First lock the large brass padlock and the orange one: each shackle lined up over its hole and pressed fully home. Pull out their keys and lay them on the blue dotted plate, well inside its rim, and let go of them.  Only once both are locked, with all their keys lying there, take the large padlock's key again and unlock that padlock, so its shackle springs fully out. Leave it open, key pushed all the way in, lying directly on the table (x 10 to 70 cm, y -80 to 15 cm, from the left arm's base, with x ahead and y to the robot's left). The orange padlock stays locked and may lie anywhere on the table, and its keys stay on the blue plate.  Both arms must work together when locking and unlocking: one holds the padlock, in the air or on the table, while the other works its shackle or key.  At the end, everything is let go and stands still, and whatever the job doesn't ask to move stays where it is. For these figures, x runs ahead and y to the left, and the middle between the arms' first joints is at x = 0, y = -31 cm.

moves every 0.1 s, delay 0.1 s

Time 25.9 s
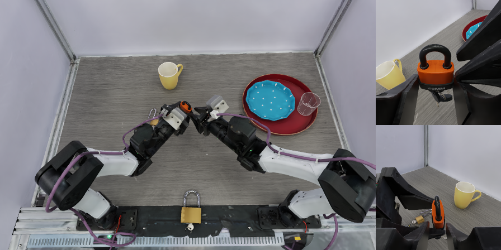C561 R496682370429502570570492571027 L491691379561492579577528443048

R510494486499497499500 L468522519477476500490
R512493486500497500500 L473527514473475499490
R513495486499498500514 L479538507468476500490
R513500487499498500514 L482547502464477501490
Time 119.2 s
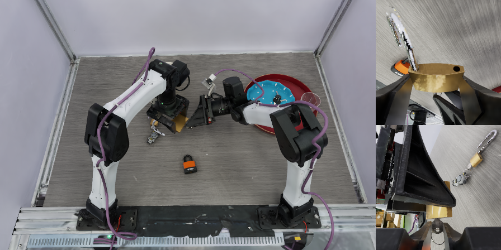C561 R491707372403524496520588544019 L483710375495600500548502588067

hold
hold
hold
hold
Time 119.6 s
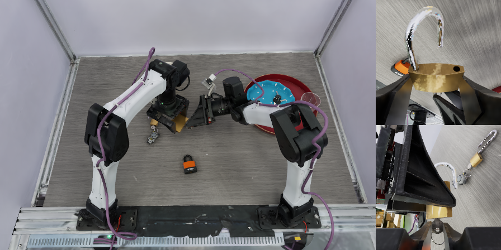C561 R491707372403524496520587544019 L483710375495600500548502588067

hold
hold
hold
hold
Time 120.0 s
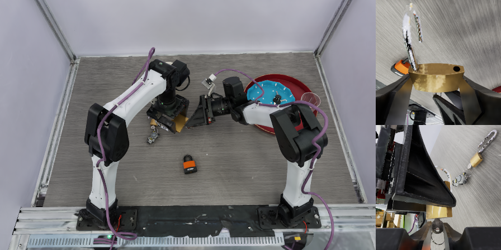C561 R491707372403524496520587544019 L483710375495600500548503588067

hold
hold
hold
hold
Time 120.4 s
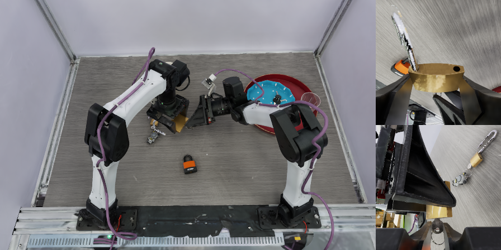C561 R491707372403524496520587544019 L483710375495600500548503588067

hold
hold
hold
hold
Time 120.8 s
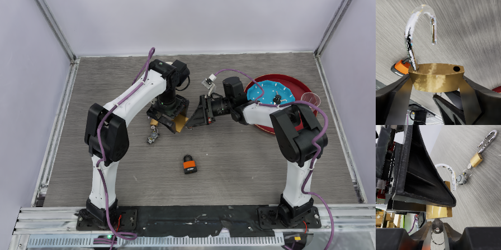C561 R491707372403524496520587544019 L483710375495600500548503588067

hold
hold
hold
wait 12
R500499500500501500537
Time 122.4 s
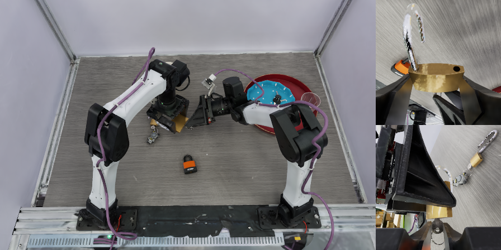C561 R491707372403524496519587544019 L483710375495600500548503588067

R500499500500501500537
R501500499499500500528
R503502496496500499500 L493500504502500504490
R504503495495500499500 L487501508504499506490
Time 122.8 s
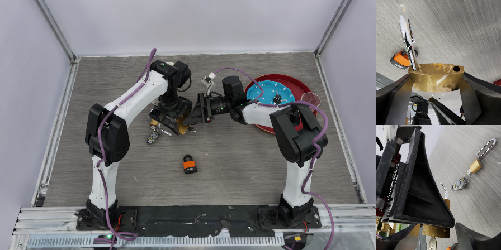C561 R490706374403523498520585548055 L488709371502600495550503587067

R504504495495499499500 L486502509504498507490
R504504495495499499500 L486501509504498506490
R504504495495500499500 L487501508503498506490
R503503494495499499500 L489501506503498505490
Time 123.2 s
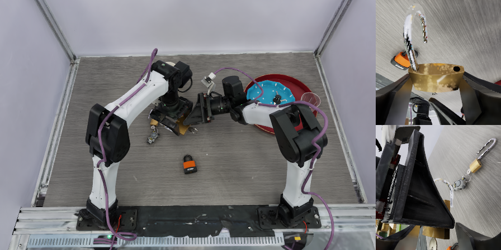C561 R490706374403524498520586547055 L486709372499600497550503587067

R506503492496499499500 L493500504502499503490
R509503491497499499500 L497500502
R516504487
R524504485
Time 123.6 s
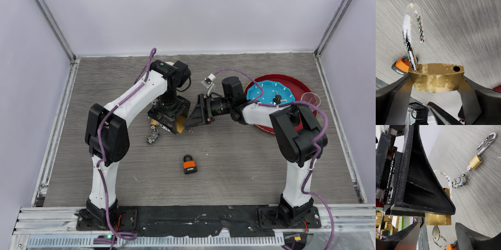C561 R491708372403525496521587544055 L484710374496600499549503587067

R532499482507501497531 L505505496
R535492482514501495531 L510511493499499498490
R534488481520501493522 L518521488499499497490
R533490482523502491500 L528527484499499495490
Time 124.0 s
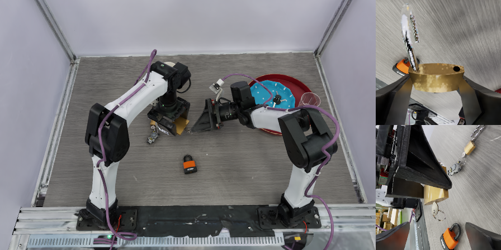C561 R502705366404528500524582552086 L484715372494600496547506588067

R526500487518503491500 L528520488501500494490
R528506487516503489500 L532518494502500492490
R530508488517504487500 L533518502502499491490
R535507485519505486500 L531518510501498492490
